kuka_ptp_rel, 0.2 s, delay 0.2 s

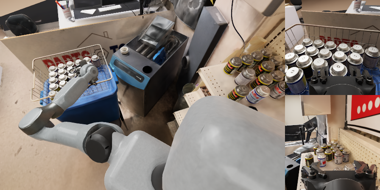R joints 26 -37 -28 84 71 -34 -80, 295 -568 282, 84 48 -27, 49 -87 -1, 89. L joints 103 -22 -68 -98 -104 17 -67, 343 773 -132, 26 75 -61, 92 -38 -7, 57. Camera -26 53 700, 42 24 -87, 50 -87 0

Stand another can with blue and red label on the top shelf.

L: PTP_REL {A1 0.05, A2 0.17, A3 0.16, A4 0.33, A5 -0.08, A6 -0.15, A7 0.18}
L: GRIP(57.5)
